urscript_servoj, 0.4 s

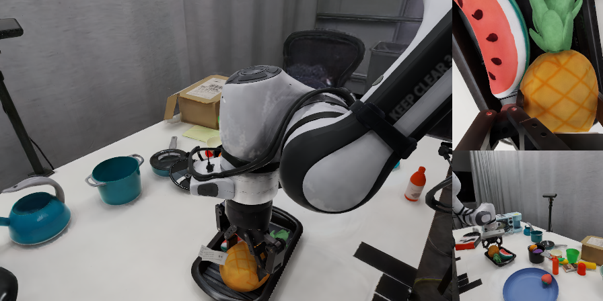R joints 18 28 11 -117 -5 144 -49, 520 297 48, -2 3 -100, -99 14 2, 72. Camera 315 577 500, 57 -63 -53, -75 -66 -2
servoj([0.3178, 0.4810, 0.1935, -2.0378, -0.0930, 2.5188, -0.8567])
rq_move(46)

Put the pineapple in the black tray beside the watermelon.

servoj([0.3467, 0.4798, 0.1648, -2.0262, -0.1310, 2.5055, -0.8234])
rq_move(162)
